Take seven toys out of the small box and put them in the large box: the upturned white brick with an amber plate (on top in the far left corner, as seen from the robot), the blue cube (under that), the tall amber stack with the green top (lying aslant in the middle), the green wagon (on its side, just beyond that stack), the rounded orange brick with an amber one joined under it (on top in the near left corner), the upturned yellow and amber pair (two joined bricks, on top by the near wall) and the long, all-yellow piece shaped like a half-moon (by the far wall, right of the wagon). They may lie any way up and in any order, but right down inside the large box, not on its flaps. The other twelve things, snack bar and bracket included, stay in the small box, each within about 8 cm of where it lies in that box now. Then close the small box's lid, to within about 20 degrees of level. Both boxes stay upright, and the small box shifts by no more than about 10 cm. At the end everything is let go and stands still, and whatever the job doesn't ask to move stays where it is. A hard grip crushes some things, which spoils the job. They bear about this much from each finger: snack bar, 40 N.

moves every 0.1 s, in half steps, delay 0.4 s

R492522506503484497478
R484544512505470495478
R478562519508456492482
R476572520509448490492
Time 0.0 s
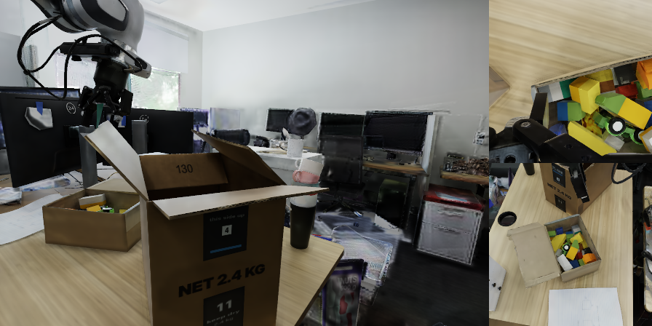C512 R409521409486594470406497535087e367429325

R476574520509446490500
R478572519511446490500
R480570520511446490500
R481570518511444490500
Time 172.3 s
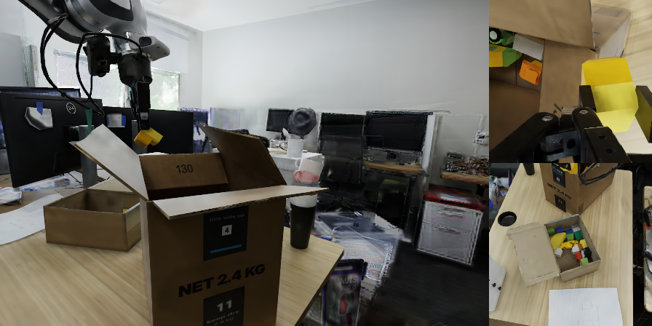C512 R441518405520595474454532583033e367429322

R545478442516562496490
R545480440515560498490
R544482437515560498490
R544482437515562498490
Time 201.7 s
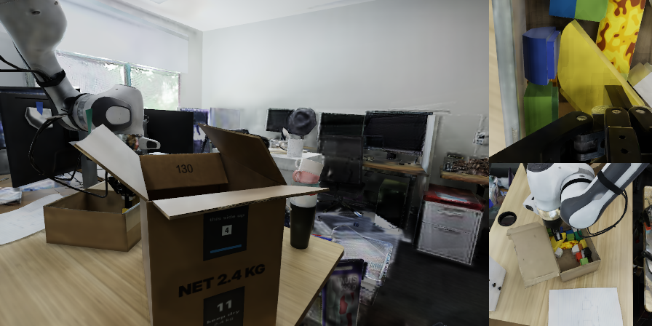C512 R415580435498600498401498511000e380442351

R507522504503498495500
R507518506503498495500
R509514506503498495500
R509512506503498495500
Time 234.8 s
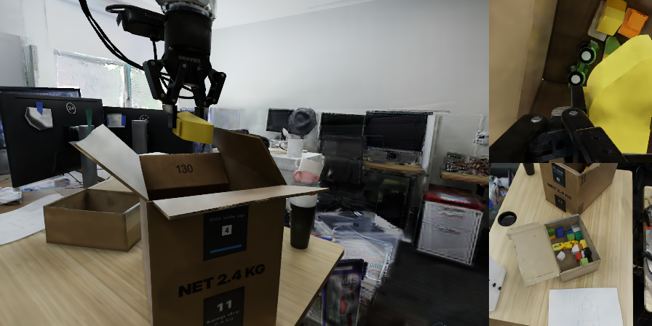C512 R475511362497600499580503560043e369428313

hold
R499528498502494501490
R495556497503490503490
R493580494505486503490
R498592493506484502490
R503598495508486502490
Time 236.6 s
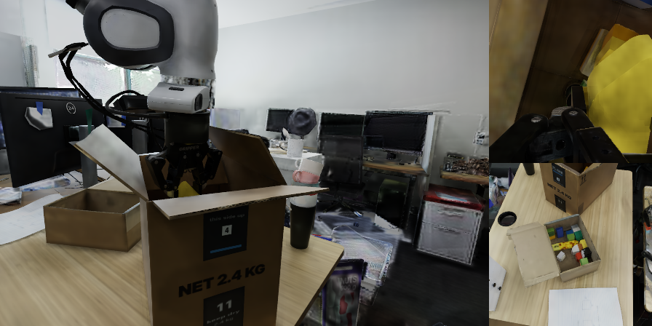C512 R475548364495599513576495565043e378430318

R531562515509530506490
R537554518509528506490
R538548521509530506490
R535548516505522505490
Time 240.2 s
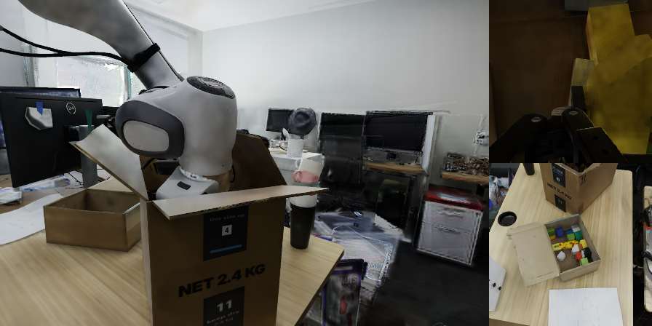C512 R481578371492595530594498534046e399440329

R495500497
R496500499
hold
hold
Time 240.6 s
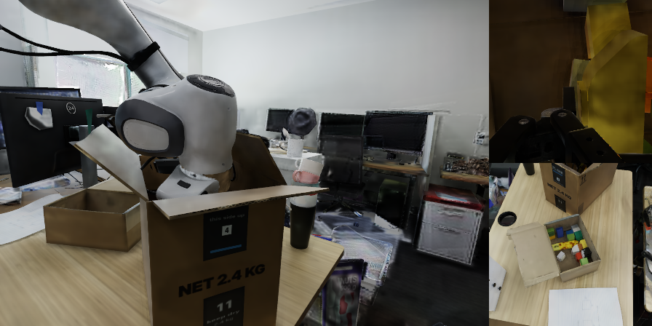C512 R481577371492595530594497534054e398439329

hold
R498460493497492495500
R495422486492484490500
R489402478490470485500
R481396472486460484500
R475390470483456485500
R473386468479452486500
R466372466477456492500
R460358464474462495500
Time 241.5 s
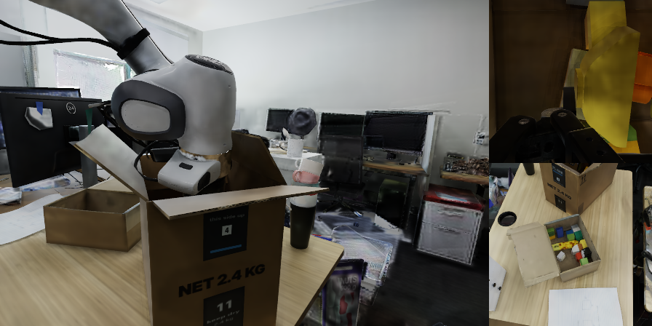C512 R482569369494596526590494543054e393436326

R456348472477474500500
R460340481479484501500
R456356509481478501500
R452376533484466500500
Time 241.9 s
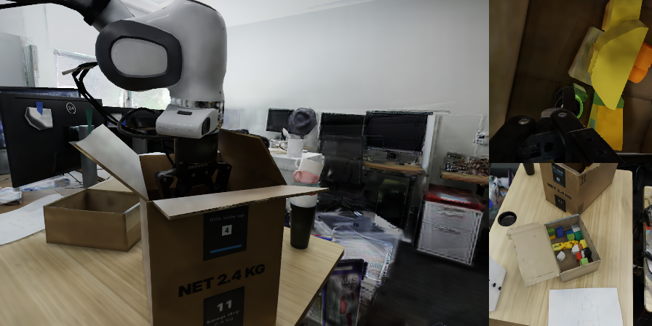C512 R478552364495599514577495563054e382431320

R459418545488466499500
R472454544492468500500
R485480533494474500500
R494490523496478501500
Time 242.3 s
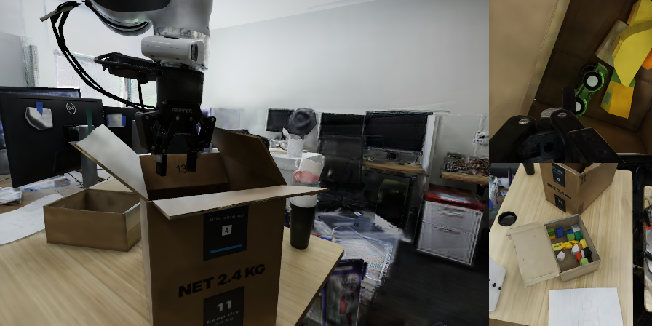C512 R471529361494600503569502572054e370428312

R499492520496480501500
R498490522496480501500
R496486524498480501500
R496486524498480501500
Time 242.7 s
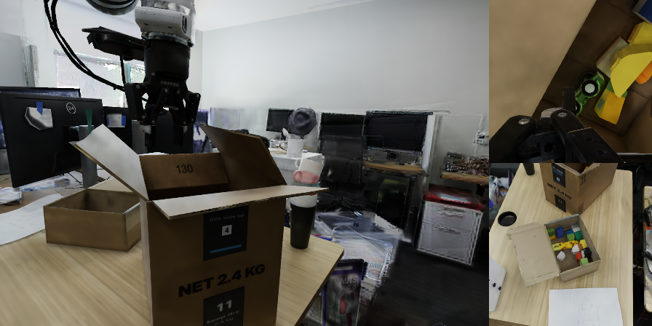C512 R465521366495600498560504580054e365427310

R499488518498484501500
R505490514498488501500
R507492512498492499500
R508494510500492500500
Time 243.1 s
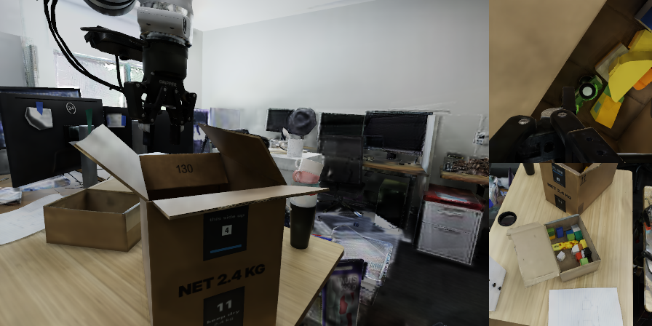C512 R463520367495600496554506584054e365427311

R507494512500492500500
R508496510499494502500
R506498508
R507502506
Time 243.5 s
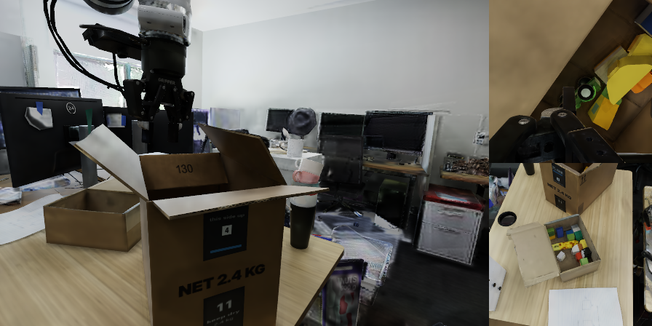C512 R462519368495600496552506585054e364427311

R507506504
R506506502
R504504501
hold
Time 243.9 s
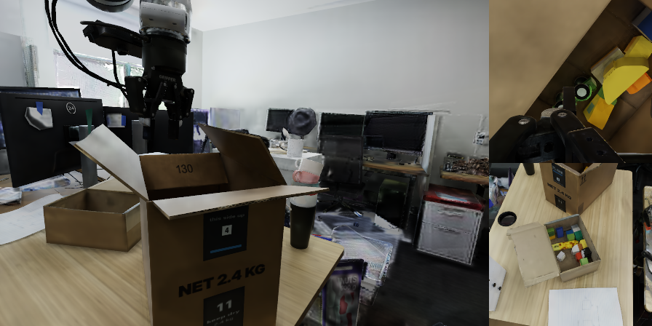C512 R462518369495600496549506587054e365427311

hold
hold
hold
hold
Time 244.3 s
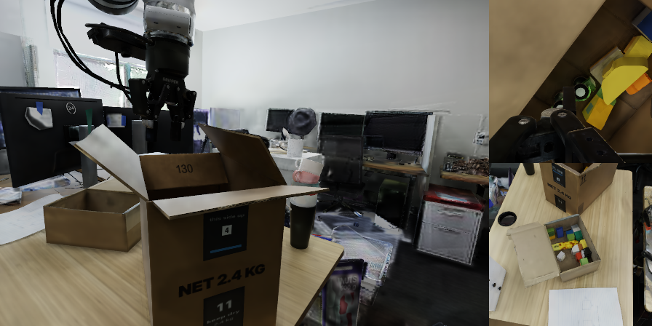C512 R463519370495600495549507587054e366428312

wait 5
R481494518498484499500
R464488536496466499500
R451486551494454498500
R446484556491446495500
R446488556491444495500
R448492554489444495500
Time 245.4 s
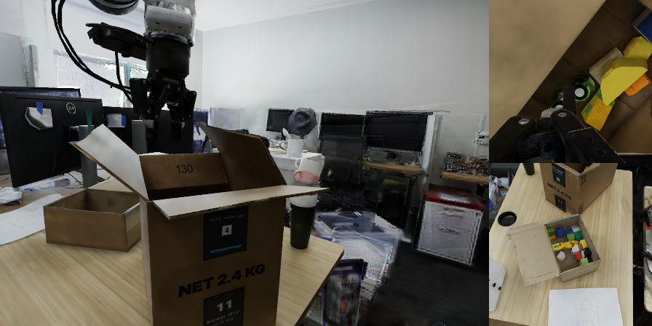C512 R463519371494600495546507588054e366428312

R451496553489444495500
R451498551489444495500
R453500552488442497500
R453502552488442497500
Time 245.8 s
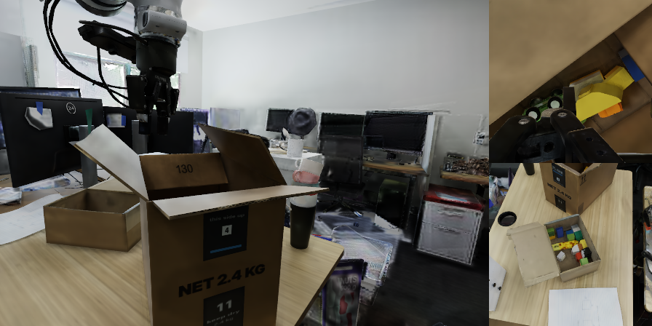C512 R454517380497600491522509597054e364428312

R455504552489442495500
R456506555489442495500
R456510555489442495500
R456514557489442495500
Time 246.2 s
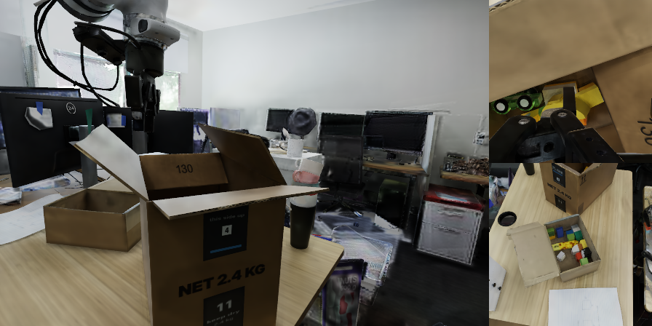C512 R446517389501599486494514599054e363428313

R457518559489444495500
R459522559489444495500
R461524562489442495500
R462524566489442495500
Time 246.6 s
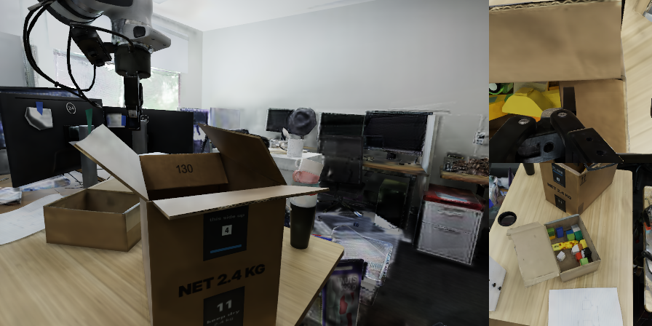C512 R438517397506598483466518592054e362428314

R461526568489442493500
R462528573491442494500
R461530575492442492500
R461530575494440492500
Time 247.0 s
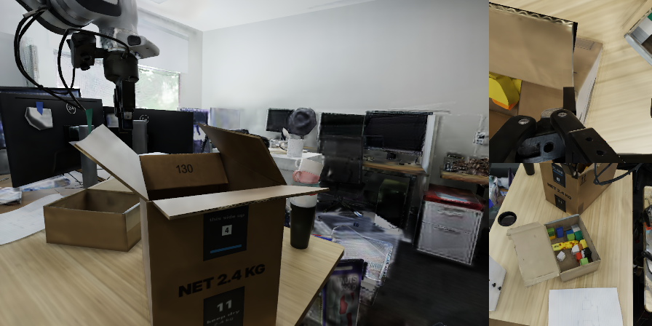C512 R429519404512597480442523578054e362428316

R459532574491440494500
R459532574491440494500
R457534575491442494500
R457534577491442494500
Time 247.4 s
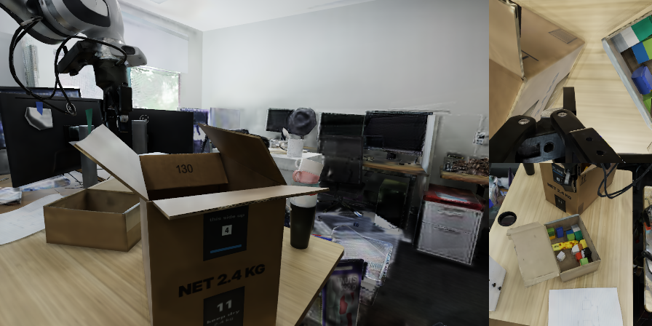C512 R421522412519596478423528557054e362428319

R455536577491442494500
R455536577491440494500
R455538577492440492500
R452538578492440492500
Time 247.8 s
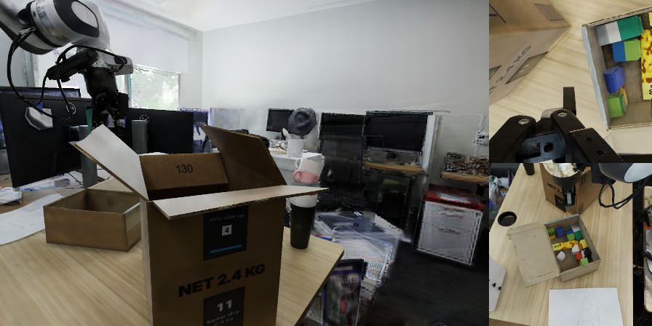C512 R413526420527594479411533531054e363429323

R450540578491440494500
R448542577491442494500
R448542577491442494500
R448542579491442494500
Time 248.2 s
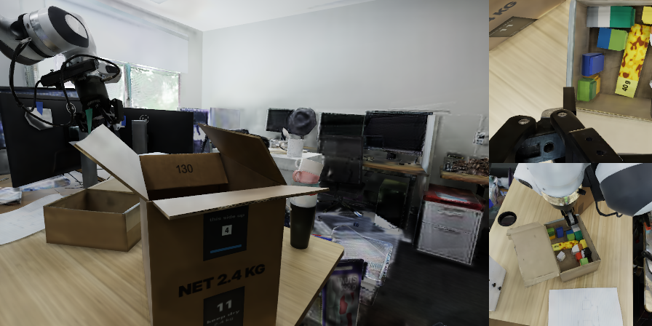C512 R406530428536592482407537503054e363430328

R446544579491440494500
R444544578489440493500
R442546578489440493500
R440546577489440493500
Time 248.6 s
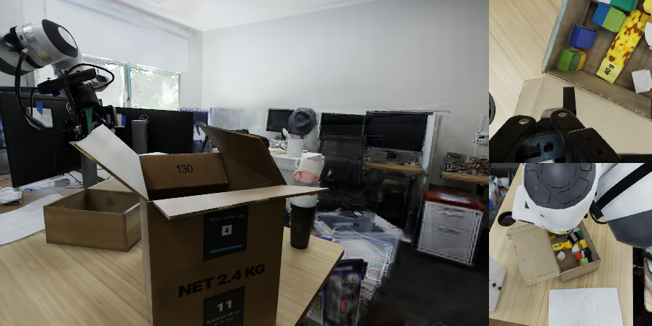C512 R398534436543589486412539475054e363431333

R440548579489440493500
R438548579489440495500
R438548579489442495500
R436550576489442495500
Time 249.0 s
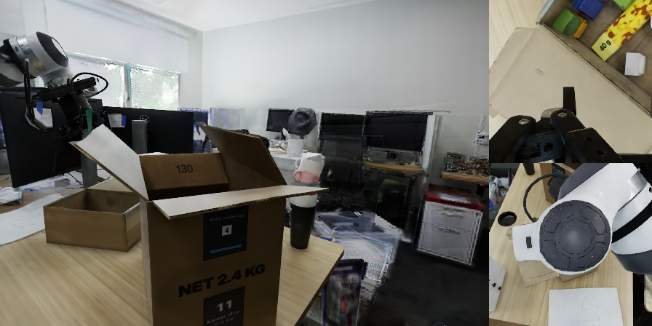C512 R391539444550586493424540448054e363433339

R434550576489440495500
R432552575489440495500
R447540560492456498500
R450538557494460498500
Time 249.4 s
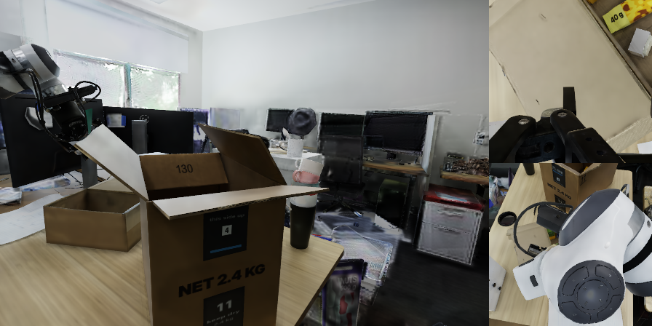C512 R383545452555583501444538427054e363436345

R452534555494462498500
R451532553494462498500
R458528542498470501500
R458528541498472501500
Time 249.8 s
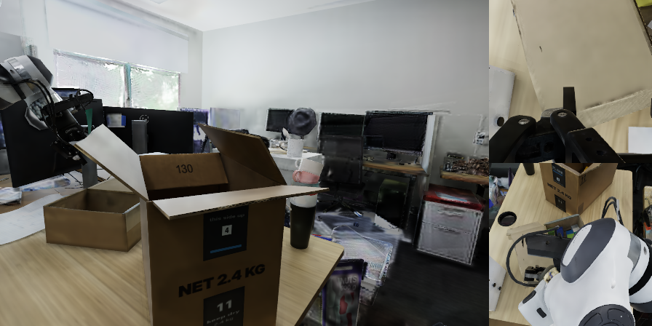C512 R377550459558581509465535413054e363439351

R461526537499474502500
R462524535499476504500
R462524533499478504500
R463522531499478504500
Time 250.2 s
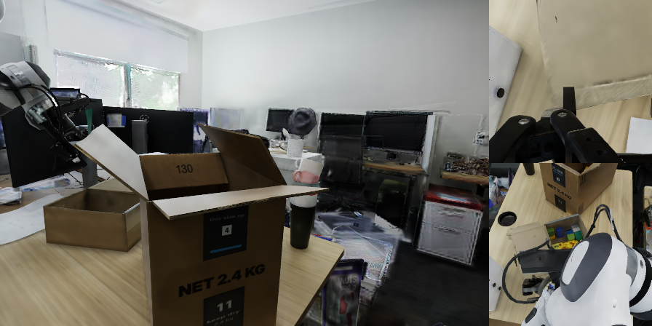C512 R373553463559579514478532408054e363441354

R463522531499478504500
R463524531499478504500
R466522528501482504500
R469520525501486504500
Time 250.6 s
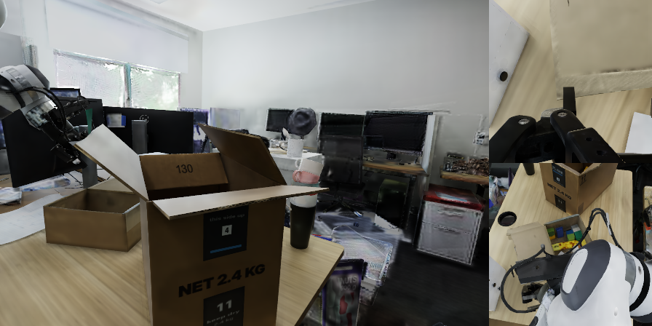C512 R371554466559579517487530405054e363442356

R472516521502490507500
R474514520502490507500
R474512518502492507500
R475512516502492507500
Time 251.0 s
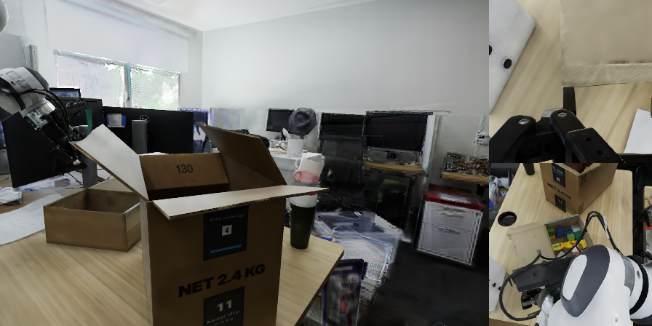C512 R369556467559578519493528404054e363443357

R480512513503494505500
R487510509503496505500
R495506505
hold
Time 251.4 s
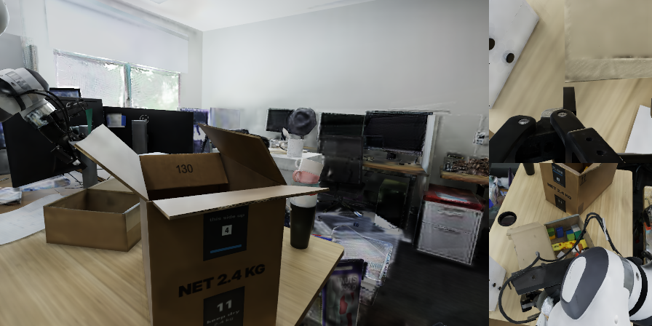C512 R368556469558579520495528404054e363444358

hold
hold
hold
hold
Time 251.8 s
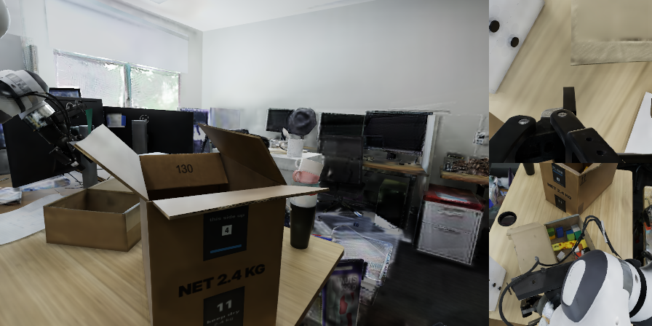C512 R366558470556580522497529404054e363444359

hold
R501526498502500494460
R498552499505500489460
R501580498506500485460
R503596495504502485460
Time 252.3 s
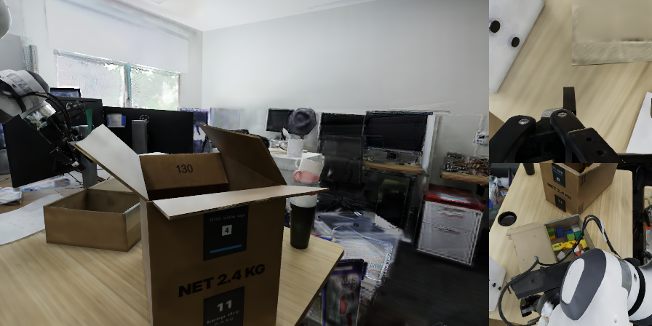C512 R366558470556580522496529404054e363445359

R518598496504502485469
R529592500504504485479
R544580508504504486489
R550574513505504489500
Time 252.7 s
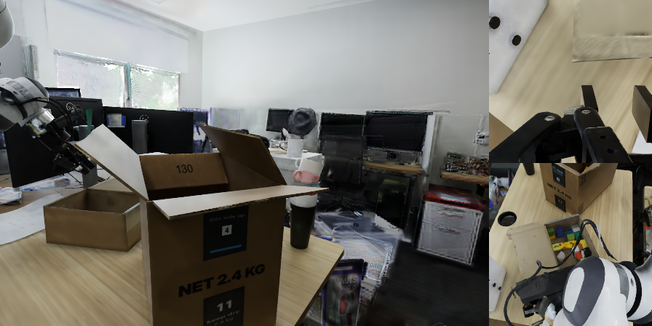C512 R366564471559577525499532405025e364447362

R561560520505502491500
R568550524504502493500
R550532522
R529516516
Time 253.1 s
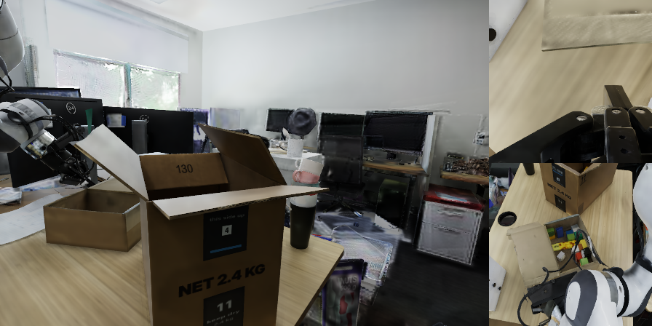C512 R370578470563573526501533405000e364454369

R515480514
R510448515
R509424513
R509406505
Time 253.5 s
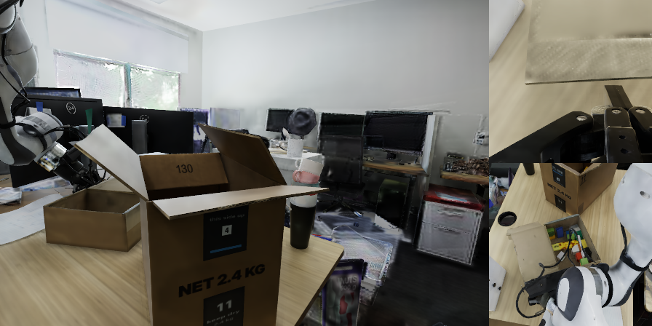C512 R378585472566571526501533406000e365458373

R506398491
R503396480
R503400466
R504402453492502500500
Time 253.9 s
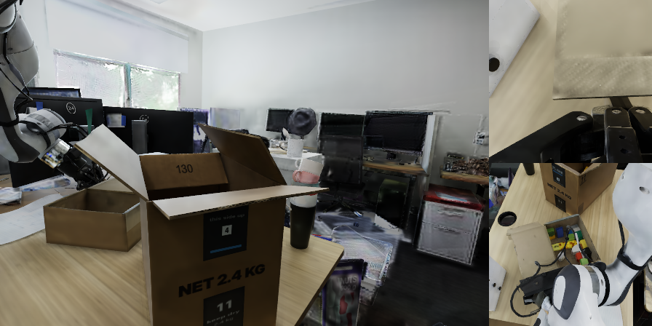C512 R380581475566570527501536407000e365457372

R505406441489502501500
R508406432489502503500
R509410420487504503500
R510412409486504505500
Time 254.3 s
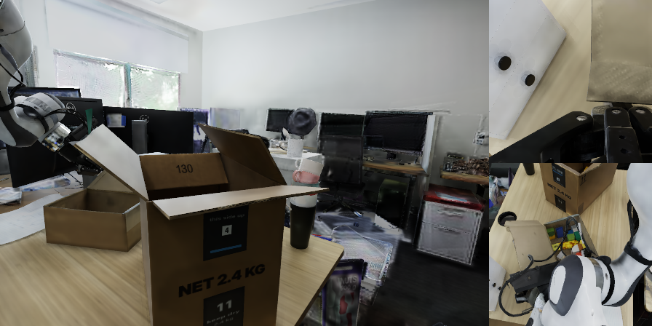C512 R379567477565570529501537407000e365451366

R509420397484504506500
R510428387483504508500
R514440377482504512500
R518450372482504514500
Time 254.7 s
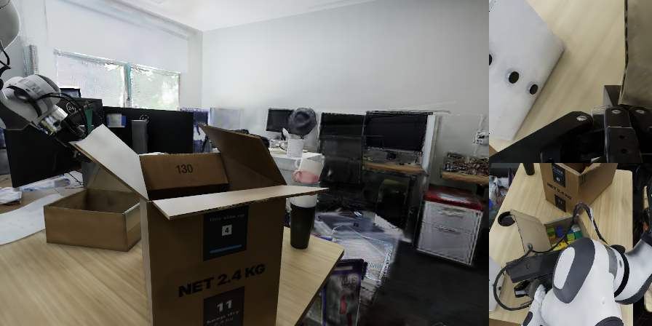C512 R379555472563573526499534406000e365444358

R523466369481502518500
R524478370482502520500
R526494372484500523500
R525506374486500523500
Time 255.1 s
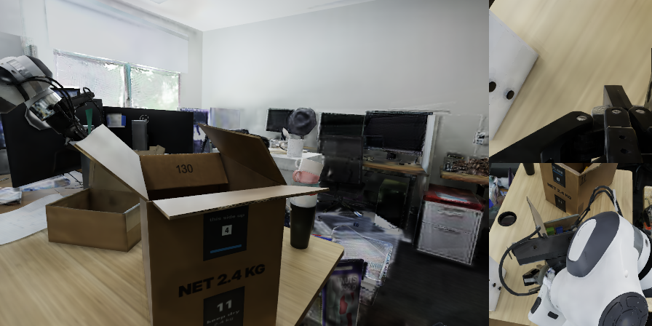C512 R380546461559578520496528404000e363437346

R524522378486500523500
R523532382488500522500
R519544391490500520500
R517554397493500519500
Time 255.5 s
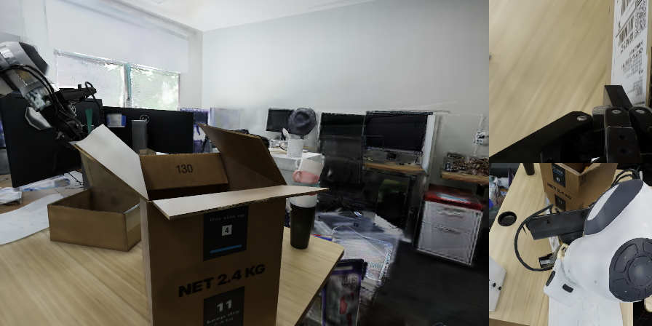C512 R383544446552585512492518402000e361432335

R515560413495500517500
R511558428496500514500
R509550442497502512500
R505532460498500508500
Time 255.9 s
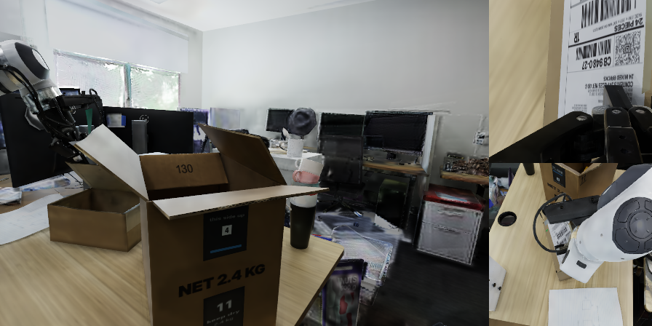C512 R386550432543590506490511401000e360429327

R502528469498500506500
R500526477
R501528482500500506500
R502528484
